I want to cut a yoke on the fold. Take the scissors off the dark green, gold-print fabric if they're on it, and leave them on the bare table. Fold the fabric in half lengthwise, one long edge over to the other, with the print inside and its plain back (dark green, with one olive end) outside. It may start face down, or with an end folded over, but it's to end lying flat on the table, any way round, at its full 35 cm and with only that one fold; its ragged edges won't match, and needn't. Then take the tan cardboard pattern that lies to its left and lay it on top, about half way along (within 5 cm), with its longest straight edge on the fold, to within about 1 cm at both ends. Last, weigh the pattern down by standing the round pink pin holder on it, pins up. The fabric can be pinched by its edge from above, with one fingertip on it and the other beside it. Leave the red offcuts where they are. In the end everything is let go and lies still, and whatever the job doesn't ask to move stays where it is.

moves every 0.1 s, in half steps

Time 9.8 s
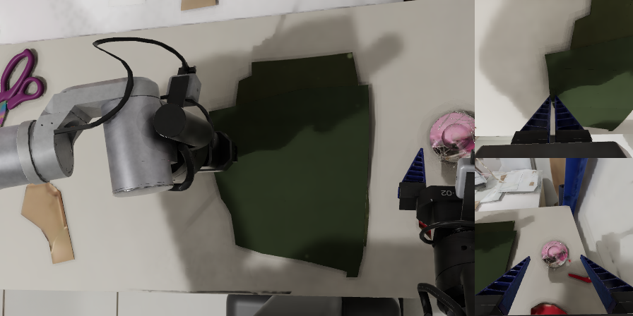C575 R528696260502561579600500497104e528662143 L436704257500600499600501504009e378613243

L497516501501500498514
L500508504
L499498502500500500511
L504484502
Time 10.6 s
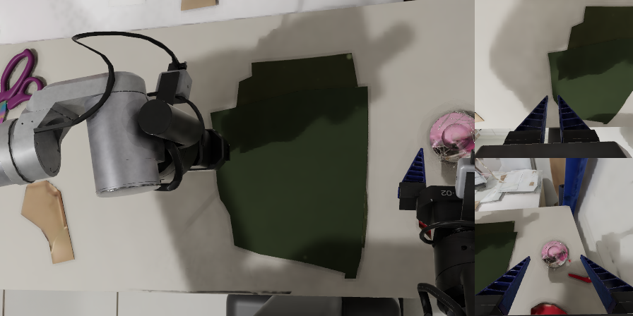C575 R528696260502561579600500497104e528662143 L435697258500600499600500504023e376611243

L502496501
L504496502
L504496502
L504496502
L502496501
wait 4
L502516501500504500506
L502532501500506500506
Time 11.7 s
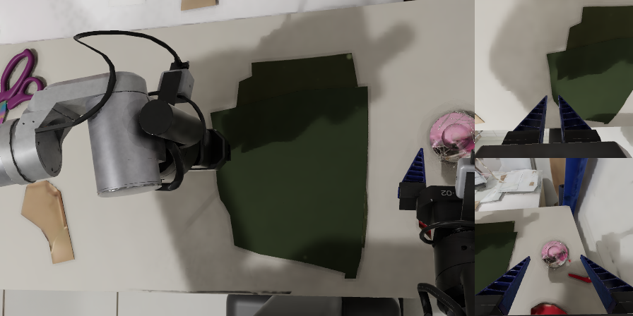C575 R528696260502561579600500497104e528662143 L436698258500600500600500502026e376611243

L501530498
L500522500500502500506
L500522500500502500506
L498522499500502500500
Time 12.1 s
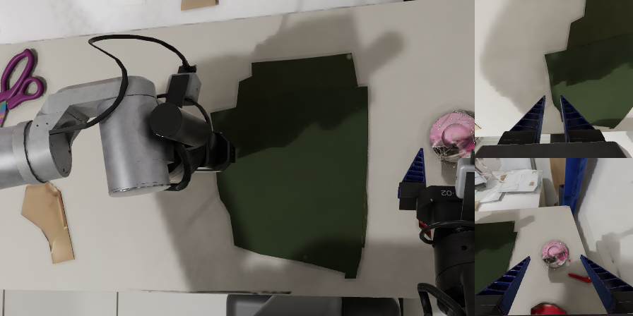C575 R528696260502561579600500497104e528662143 L436702258500600499600500500033e377614243

L500518500
L500516500
L500514500500502500500
L500514500
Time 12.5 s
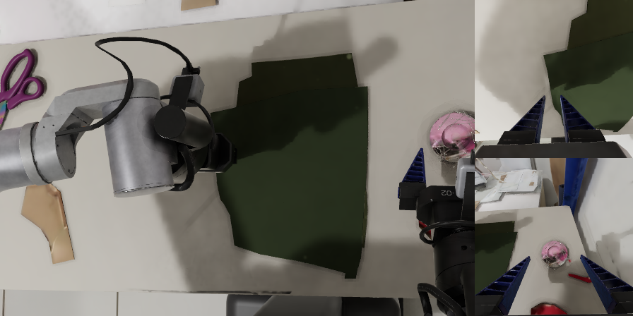C575 R528696260502561579600500497104e528662143 L436705258500600500600500499033e377615243

L502514501
L500512500500502500500
L500508500
L500504500
